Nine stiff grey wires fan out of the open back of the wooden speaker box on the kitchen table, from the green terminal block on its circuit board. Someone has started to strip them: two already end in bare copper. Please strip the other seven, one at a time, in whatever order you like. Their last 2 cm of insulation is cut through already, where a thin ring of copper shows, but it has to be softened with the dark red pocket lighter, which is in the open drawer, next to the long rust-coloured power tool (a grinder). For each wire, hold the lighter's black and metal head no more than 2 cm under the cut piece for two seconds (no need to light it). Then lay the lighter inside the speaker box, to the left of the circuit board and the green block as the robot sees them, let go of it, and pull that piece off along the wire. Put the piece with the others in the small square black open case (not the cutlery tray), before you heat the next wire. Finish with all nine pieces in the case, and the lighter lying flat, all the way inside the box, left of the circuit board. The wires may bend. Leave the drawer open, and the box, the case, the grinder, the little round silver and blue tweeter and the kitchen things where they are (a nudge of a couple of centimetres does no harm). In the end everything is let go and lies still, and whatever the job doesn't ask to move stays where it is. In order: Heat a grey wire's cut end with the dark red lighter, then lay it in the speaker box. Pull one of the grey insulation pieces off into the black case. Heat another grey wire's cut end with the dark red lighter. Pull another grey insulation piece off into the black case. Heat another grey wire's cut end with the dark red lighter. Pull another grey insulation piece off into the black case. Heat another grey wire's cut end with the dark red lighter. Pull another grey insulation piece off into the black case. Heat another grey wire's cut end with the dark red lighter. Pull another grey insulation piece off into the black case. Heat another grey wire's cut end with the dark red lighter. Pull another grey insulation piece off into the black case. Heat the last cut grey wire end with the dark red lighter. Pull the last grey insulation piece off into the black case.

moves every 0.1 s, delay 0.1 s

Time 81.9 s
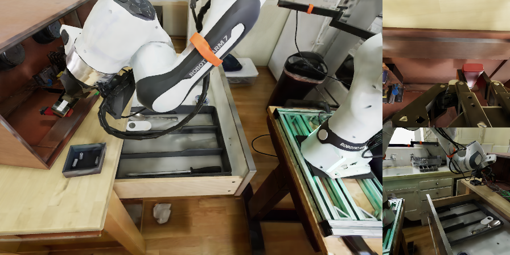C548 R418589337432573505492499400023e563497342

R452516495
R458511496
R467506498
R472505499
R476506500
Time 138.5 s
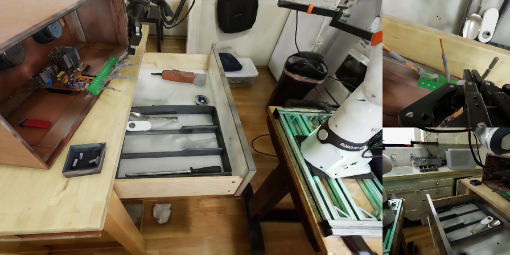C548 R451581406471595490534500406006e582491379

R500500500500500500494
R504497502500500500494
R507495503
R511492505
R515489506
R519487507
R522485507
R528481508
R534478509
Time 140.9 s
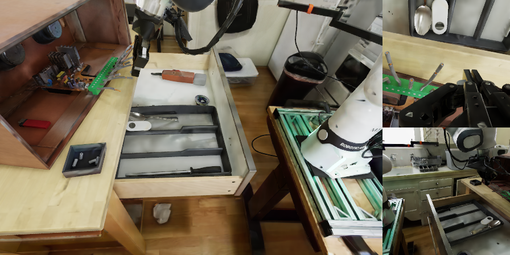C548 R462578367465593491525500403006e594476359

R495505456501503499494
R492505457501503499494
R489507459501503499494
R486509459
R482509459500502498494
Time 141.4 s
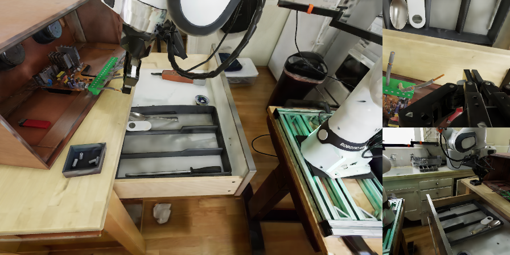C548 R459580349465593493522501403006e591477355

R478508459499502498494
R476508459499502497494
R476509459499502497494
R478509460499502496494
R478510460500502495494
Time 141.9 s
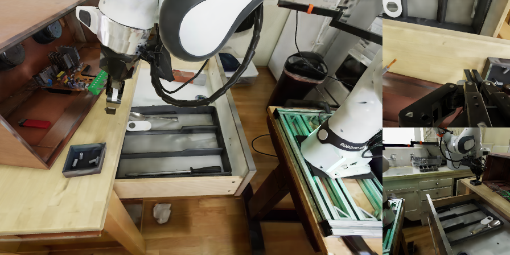C548 R453583332465594493521501402006e584480353

R479510462500502495494
R480509466500502496494
R483508474500502496494
R486510482501502496494
R489512489501502497494
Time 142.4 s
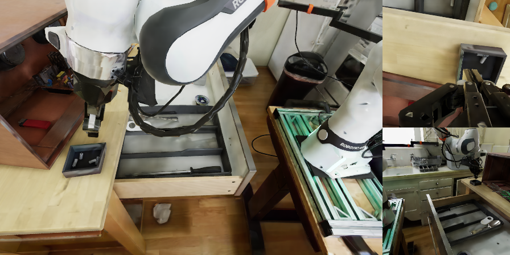C548 R447586317467594493520500402006e576485351

R491512492501501497494
R493512494501501497494
R494509495501501497494
R495506497
R495506498
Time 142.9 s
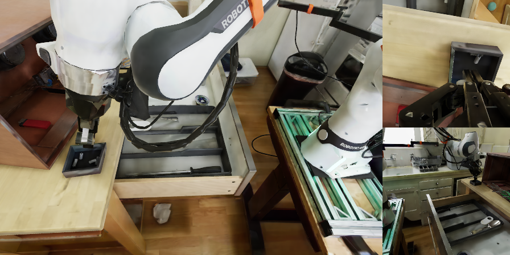C548 R445590313468595493520500402006e571488350

R496506499
R496508499
R497507499
R497505500
R497502501
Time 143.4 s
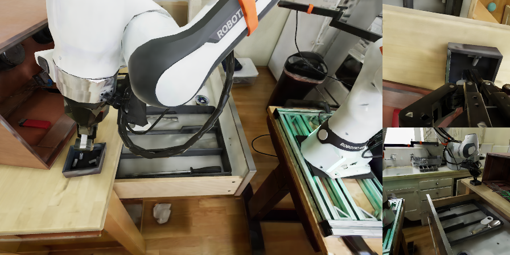C548 R444593312469595494520500402006e570490349

R497500502
R498499502
R498499502
R499500502
hold
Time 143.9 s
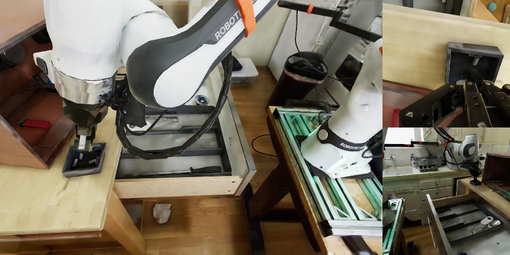C548 R443593312469595494520500402006e569490349

hold
hold
hold
hold
R501506500
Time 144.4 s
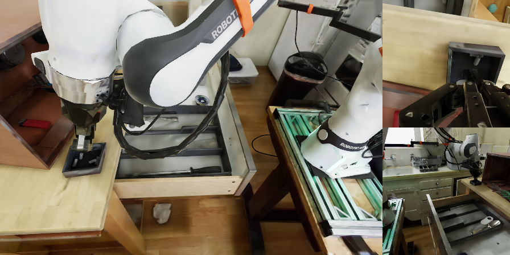C548 R443593312470595495519500402006e568491349

R501512500
R500515500
R500516500
R499511499
R498505499
R497501498498500503494
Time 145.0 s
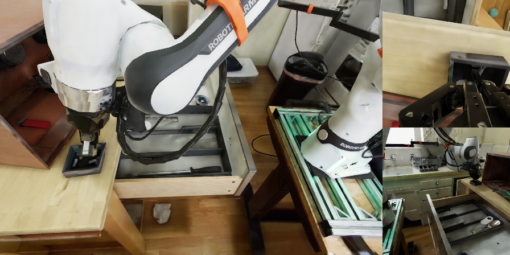C548 R444598313472596496519501402006e567492349

R496499498498500503494
R497499498499500503514
R497499499499500503510
R499500499499500502510
hold
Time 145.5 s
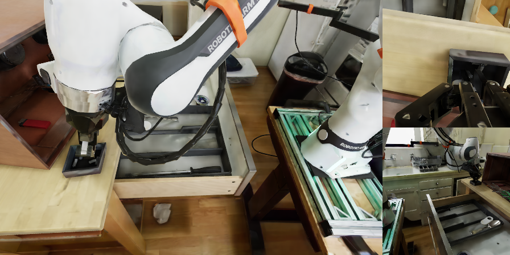C548 R443598312470595495519501402015e567493349

R502501500
R502501500
R502500501
R502499501
R502499501
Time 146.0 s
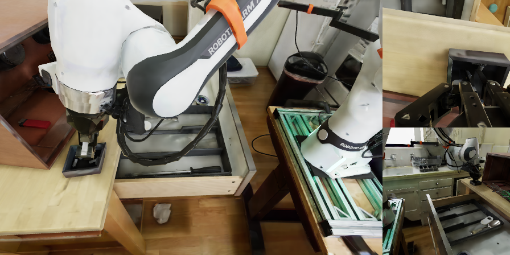C548 R443599312470595494519500402016e567492349

R502499501
R502489501
R502480501
R501466502
R501455503500501500500
R497457511498505505532
R493462519497508509532
R489478526497511514529
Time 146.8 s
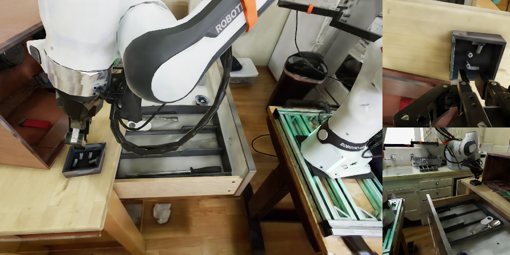C548 R440587314464593495516501401023e570489349

R487492532497513517520
R484502534498514518511
R481506533499514519500
R475507528500513517500
R469507524500511516500
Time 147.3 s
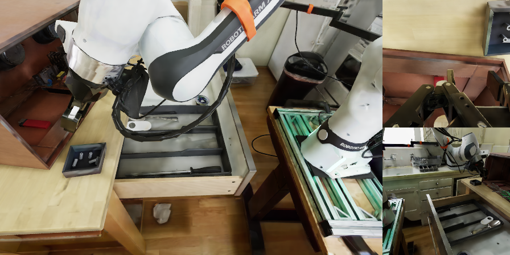C548 R433585327443582501499500400048e572488348

R461510517500509512500
R455512513501506509500
R452512509501504507500
R455511506501503506500
R459510504501501504500
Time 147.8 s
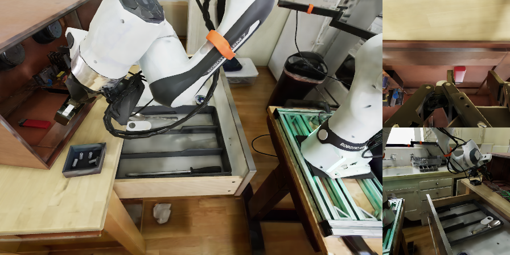C548 R424588334434574507488500401048e566493344

R464509502501500503500
R468507502
R471506502
R475505503
R478505503
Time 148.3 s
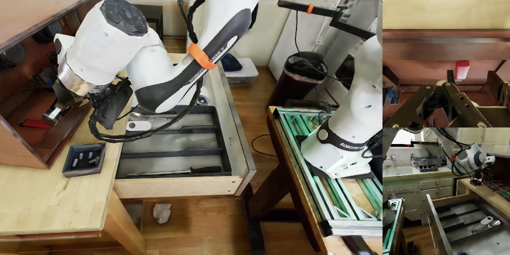C548 R415590335431572508488499401048e560499343

R480505503
R481506503
R481506503
R483506503
R486505503
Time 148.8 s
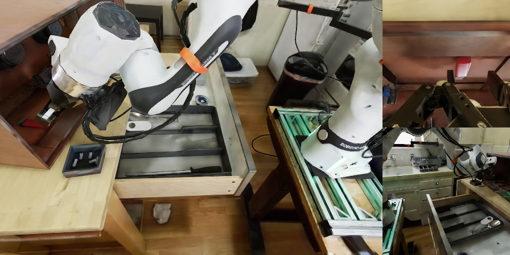C548 R411591335430571508488499401048e558502344

R489504503
R491504503
R492503503
R492503502
R493503502
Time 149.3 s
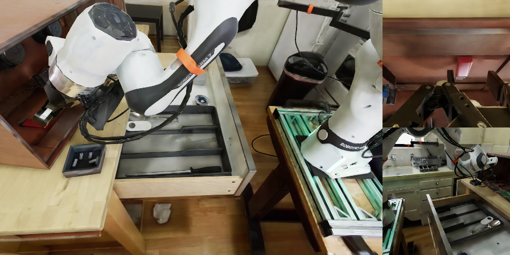C548 R410591335431572508488499401048e557504344

R495503501
R497502501
hold
hold
hold
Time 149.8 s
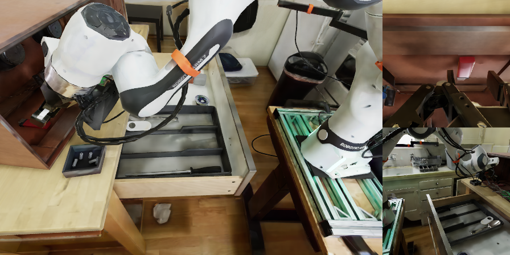C548 R408592336431572508488500401048e556506345

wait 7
R494504500500499500500
R488509501500497500500
R487509501
R483512502
R482513502500497501500
R481512501
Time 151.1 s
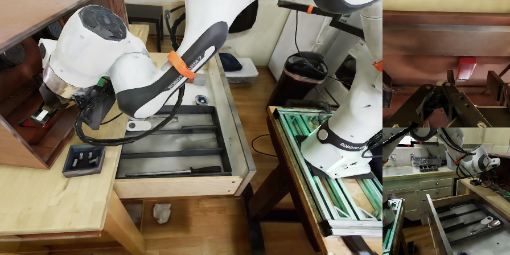C548 R406594336432573507490500400048e554508346

R484510500
R485509500
R486508500
R487508500
R487509500
